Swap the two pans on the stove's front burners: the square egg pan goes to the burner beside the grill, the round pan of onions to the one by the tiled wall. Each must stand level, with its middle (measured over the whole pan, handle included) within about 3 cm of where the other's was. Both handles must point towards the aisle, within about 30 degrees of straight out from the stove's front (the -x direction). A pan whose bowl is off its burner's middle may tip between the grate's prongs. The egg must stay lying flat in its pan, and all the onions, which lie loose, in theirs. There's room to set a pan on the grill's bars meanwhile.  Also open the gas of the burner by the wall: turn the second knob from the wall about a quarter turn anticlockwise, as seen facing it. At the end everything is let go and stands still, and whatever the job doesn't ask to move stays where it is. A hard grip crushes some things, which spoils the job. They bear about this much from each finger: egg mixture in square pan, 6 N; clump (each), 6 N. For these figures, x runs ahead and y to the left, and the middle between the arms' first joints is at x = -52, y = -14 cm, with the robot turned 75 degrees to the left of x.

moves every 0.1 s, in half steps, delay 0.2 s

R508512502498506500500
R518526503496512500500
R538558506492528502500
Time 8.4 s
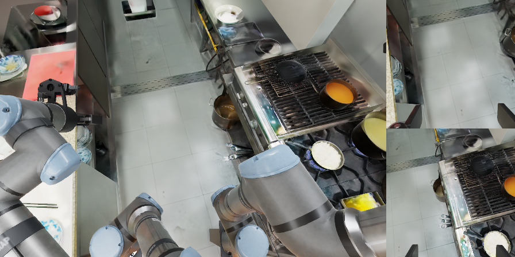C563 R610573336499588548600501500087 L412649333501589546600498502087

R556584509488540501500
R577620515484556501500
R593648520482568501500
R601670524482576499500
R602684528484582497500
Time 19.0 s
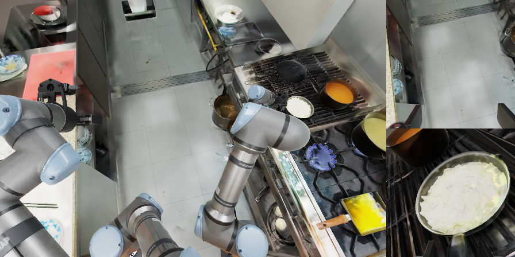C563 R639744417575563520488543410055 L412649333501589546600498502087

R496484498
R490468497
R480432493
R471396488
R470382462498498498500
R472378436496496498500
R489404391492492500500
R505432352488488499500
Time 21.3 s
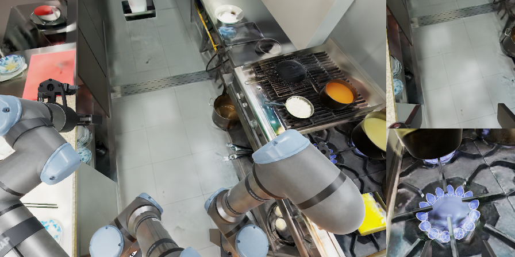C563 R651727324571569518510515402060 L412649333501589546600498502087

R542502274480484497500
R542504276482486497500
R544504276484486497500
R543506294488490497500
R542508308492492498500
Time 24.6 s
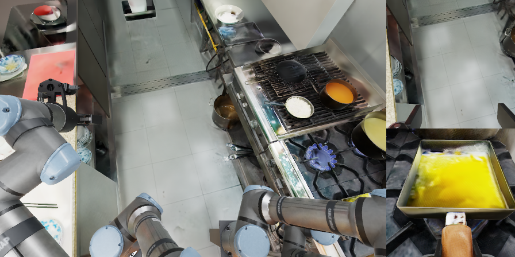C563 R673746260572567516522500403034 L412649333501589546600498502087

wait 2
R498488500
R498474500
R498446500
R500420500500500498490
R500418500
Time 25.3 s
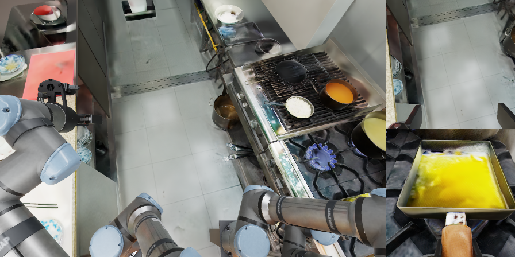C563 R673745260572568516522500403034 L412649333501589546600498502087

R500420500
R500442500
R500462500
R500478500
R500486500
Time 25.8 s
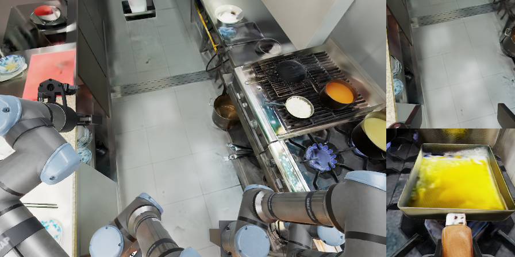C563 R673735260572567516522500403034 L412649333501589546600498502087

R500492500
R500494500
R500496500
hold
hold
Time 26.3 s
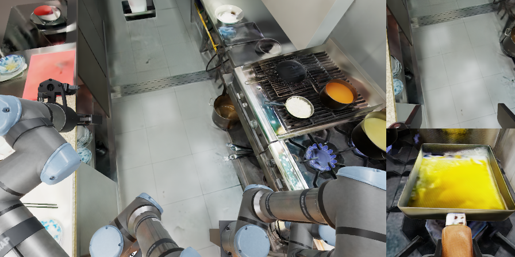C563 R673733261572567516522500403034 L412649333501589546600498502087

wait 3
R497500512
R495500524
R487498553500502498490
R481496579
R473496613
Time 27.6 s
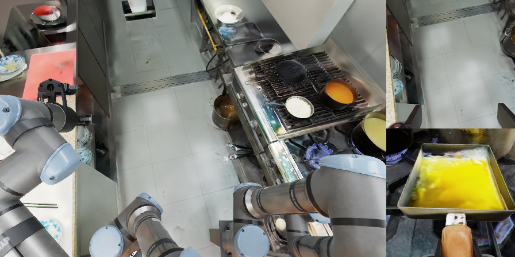C563 R669732279573567515521500402034 L412649333501589546600498502087

R452488689500506498490
R452488689500508496490
R452488689500508496490
R452488687500508496490
R455496670500506498490
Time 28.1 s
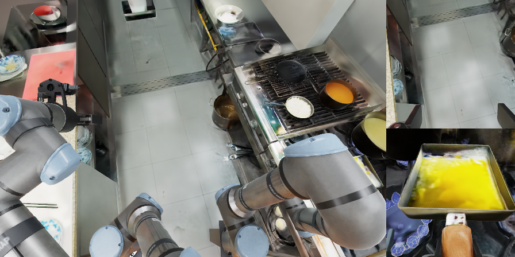C563 R662730306574566513517499402034 L412649333501589546600498502087

R461504652
R469532616
R477558585498502498490
R485580553
R492594532
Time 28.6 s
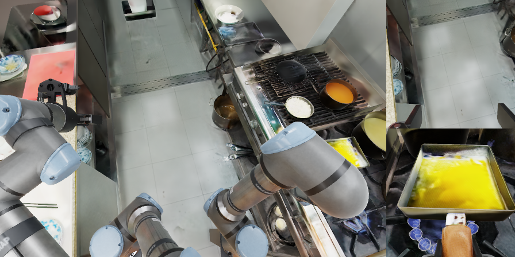C563 R656731330575565511514500401034 L412649333501589546600498502087

R495586516
R498574508
R498550504500500500530
R500530502500500500530
R500516502500500500530
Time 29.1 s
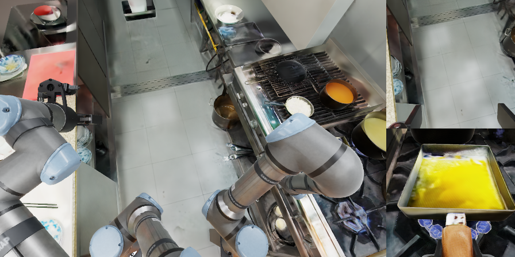C563 R655743335576565510514499401034 L412649333501589546600498502087

R500508502500500500530
R500506502500500500525
R500504500500500500510
R500502500
hold
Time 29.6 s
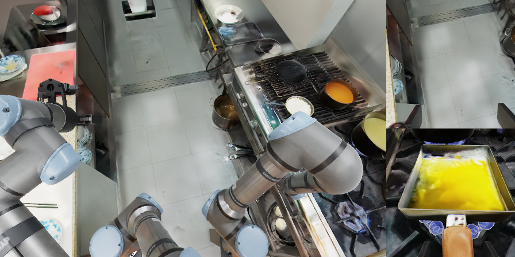C563 R655746336576564510514499401064 L412649333501589546600498502087

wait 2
R494484500
R488470499
R474436504502502500500
R459408511
R449400547510506503500
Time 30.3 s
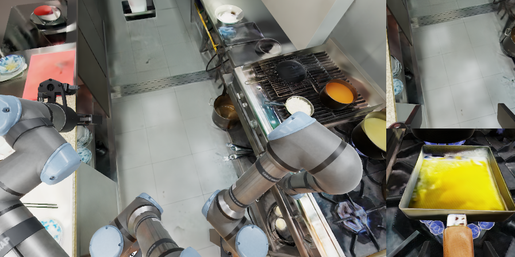C563 R654745336576564510514499401064 L412649333501589546600498502087

R443400581518510503500
R442422627528516504500
R442442665536520504500
R442460693542524505494
R443470709546526505494
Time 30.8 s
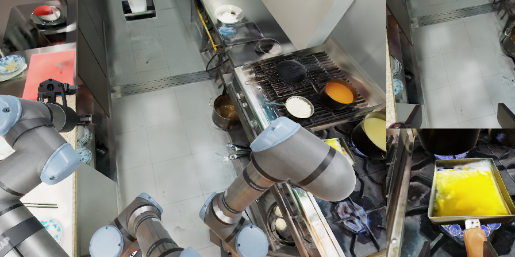C563 R647732345575565511510506401064 L412649333501589546600498502087

R440480719546526505492
R442482723548526507490
R440488723542524505500
R440492723538522504500
R443498707528516504500
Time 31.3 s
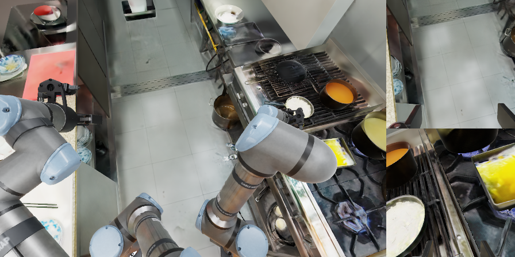C563 R639727376576563516497529404057 L412649333501589546600498502087

R446504691522512503500
R456508654514506503500
R464508620508504500500
R477508579
R485506547
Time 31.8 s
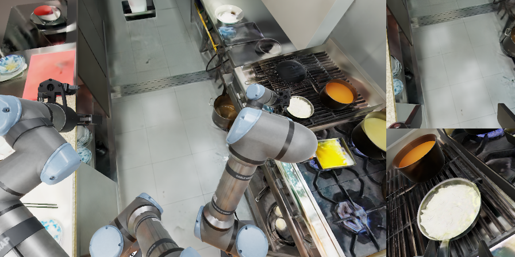C563 R631727406576562520488542410054 L412649333501589546600498502087

R493504524
R497502512
R500502504
R500500502
hold
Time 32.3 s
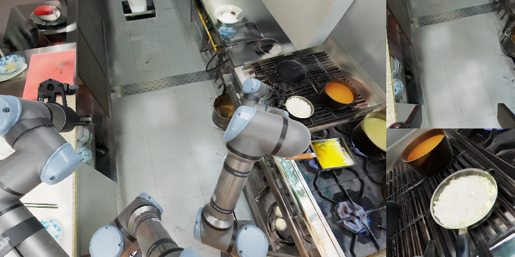C563 R629727414576562520488544411054 L412649333501589546600498502087

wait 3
R508512500
R514522503
R532550508
R547572513
R555582515
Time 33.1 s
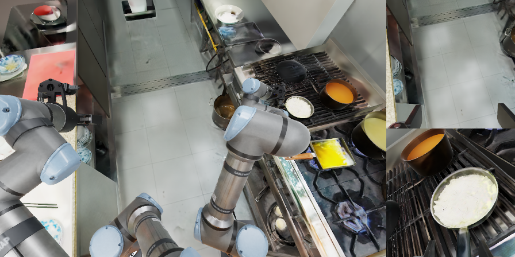C563 R629729414576562520488543411054 L412649333501589546600498502087

R559586518
R553576515
R547562513
R534542508500502500460
R522526505500502500460
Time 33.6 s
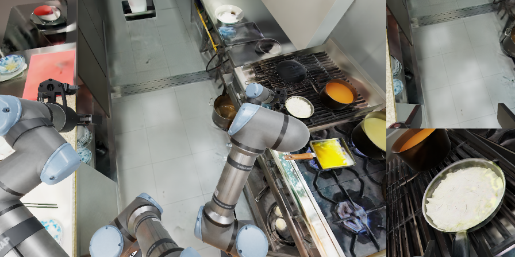C563 R637740416576562520488543411054 L412649333501589546600498502087

R514514503500502500460
R508508502
R506504500500500500460
R504502500500500500473
R502500500500500500478
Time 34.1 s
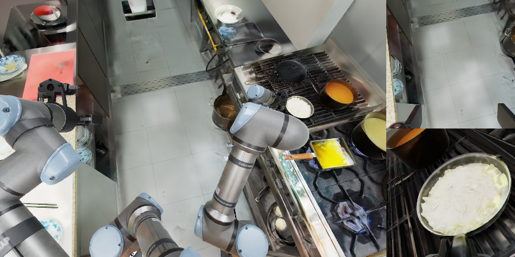C563 R640744417576562519487543411024 L412649333501589546600498502087

R500500500500500500478
R498500500500500502478
hold
R498488500
R498474500
R498446498
R498418498
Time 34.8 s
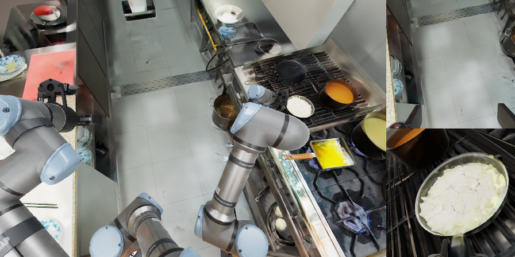C563 R640744417576562519487543411022 L412649333501589546600498502087

R500410500
R500414500
R500436500
R500456500
R500472500
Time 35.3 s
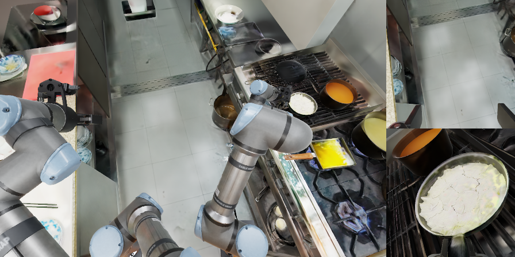C563 R640735417576563519487543411022 L412649333501589546600498502087

R500480500
R500488502
R500494500
hold
hold
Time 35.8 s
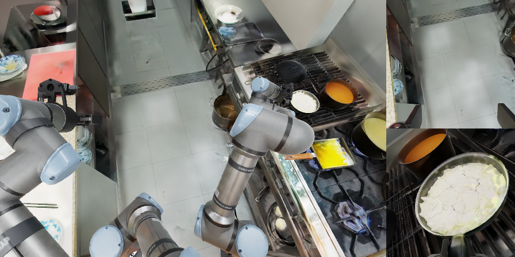C563 R640731417576562519487543411022 L412649333501589546600498502087

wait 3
R500504500
R500504500
R501502488
R504498474
R507490444
R515480417
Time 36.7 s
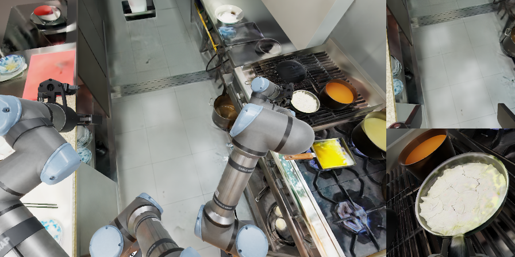C563 R640731417576562519487543411022 L412649333501589546600498502087

R521470381
R525464353
R530462332
R531464318
R534468310500498498490
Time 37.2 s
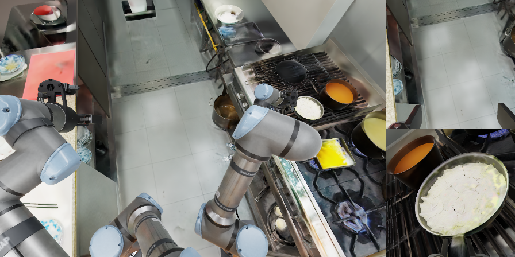C563 R642729403576562519487543411022 L412649333501589546600498502087

R536472306500496498490
R538478306
R540484304502494500490
R542488304502494500490
R544492304502492500490
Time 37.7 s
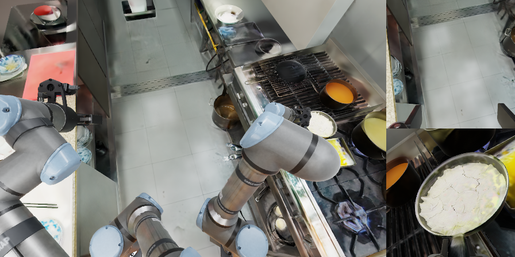C563 R648725374576562519488543410022 L412649333501589546600498502087

R544492304500492500490
R544494306500492500490
R544494306500492500490
R544494306500494500490
R542494306502494498490
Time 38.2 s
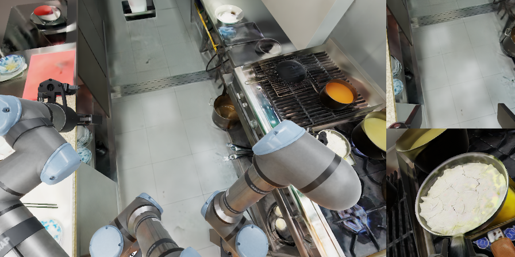C563 R655724345575563522491543410022 L412649333501589546600498502087

R542494306502494498490
R542494306502492498490
R542494306500492498490
R544492306500492498490
R544492306500492498490
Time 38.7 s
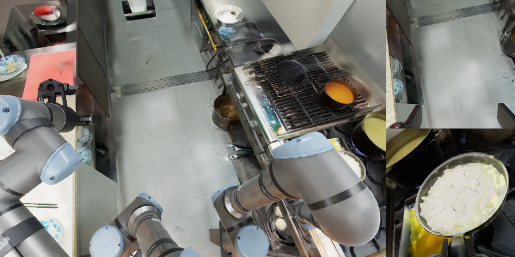C563 R662724315574563525494543410022 L412649333501589546600498502087

R544492308500494498490
R544494308500494500490
R539500324502494500490
R536506338502494500490
R528530373
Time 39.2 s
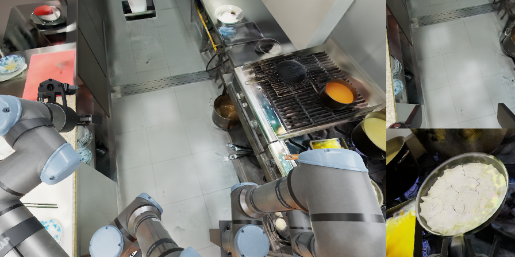C563 R669724286573563527497543410022 L412649333501589546600498502087

R520554403
R514578439
R508594464
R503586482
R500576492
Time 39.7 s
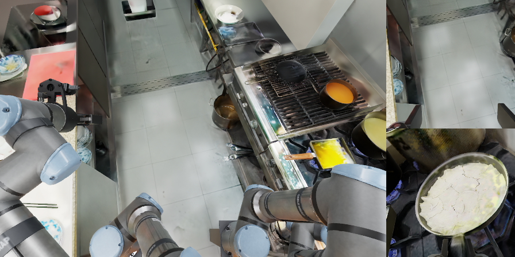C563 R673729267572563529499543410022 L412649333501589546600498502087

R500552498500498498533
R500532500500498500533
R500516500500500500533
R500506500500500500533
R500502500500500500526
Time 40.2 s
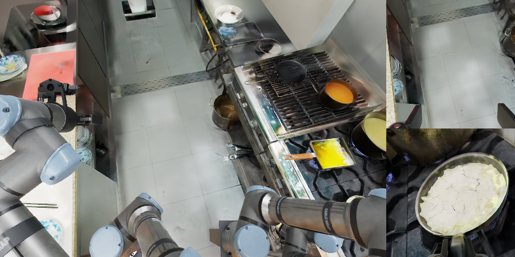C563 R673740266572563530499543410026 L412649333501589546600498502087

R500502500500500500511
hold
hold
hold
hold
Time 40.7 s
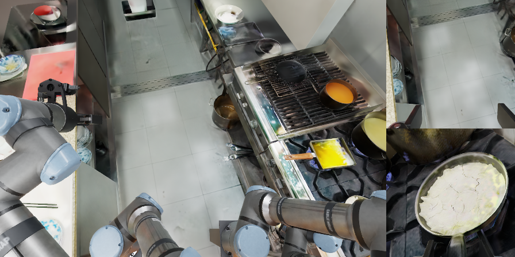C563 R673740266572563530499543410055 L412649333501589546600498502087

R498484500
R494468500
R486432499
R476402499
R459392511490506501500
R442394522482512501500
R419432547466524502500
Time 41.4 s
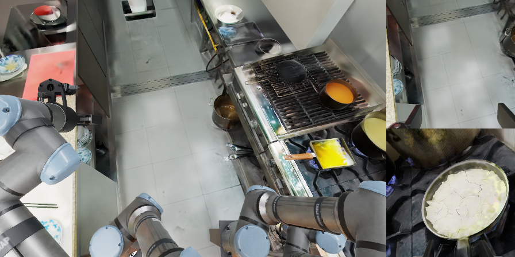C563 R672733266572563530500543410055 L412649333501589546600498502087

R402468568452534503500
R385510583436538504500
R374534592424538503500
R373554582414524503500
R371568572406508502500
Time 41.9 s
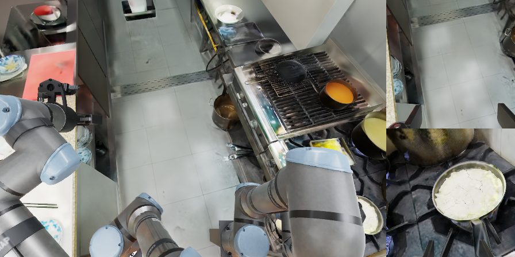C563 R660726273572569508487525404055 L412649333501589546600498502087

R378578555403488506500
R388582535403470508500
R401584520407460512500
R409584510411454515500
R420596501413452517500
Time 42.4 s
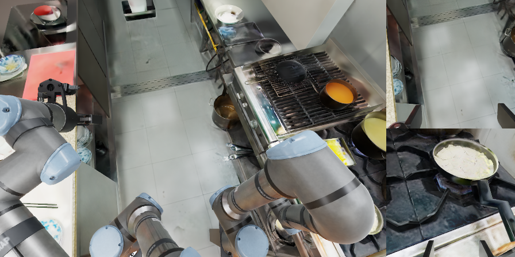C563 R642737283570567475485479403055 L412649333501589546600498502087

R426608495413452517500
R445632487417458511494
R459650479424464505494
R480658473438474498490
R494660468448480495490
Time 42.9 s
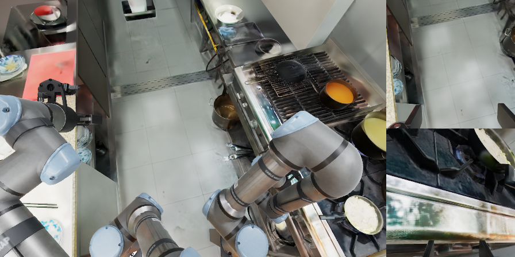C563 R631753283572558463510438422055 L412649333501589546600498502087

R502636468462488492494
R506610472472492492495
R503574478482496495500
R501544486490498495500
R500524492
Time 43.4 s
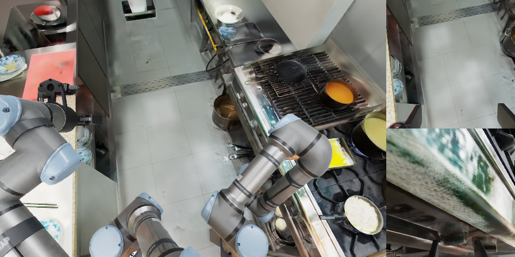C563 R630774280578546457516420442045 L412649333501589546600498502087

R500512496
R500504498
hold
hold
hold
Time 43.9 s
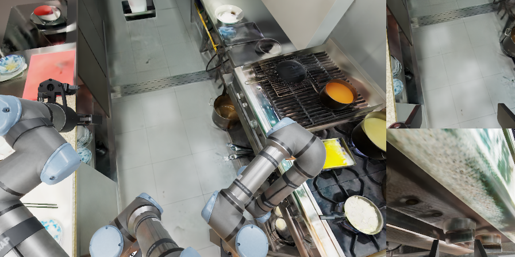C563 R630779278578544456515418445044 L412649333501589546600498502087

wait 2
R509504489
R519510479
R532516462
R543522451
R546526445
R546526443
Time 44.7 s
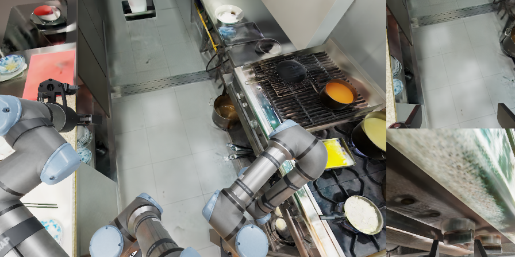C563 R632780276579544456515418445044 L412649333501589546600498502087

R539526448
R535526452
R529524458
R526522462
R518516473
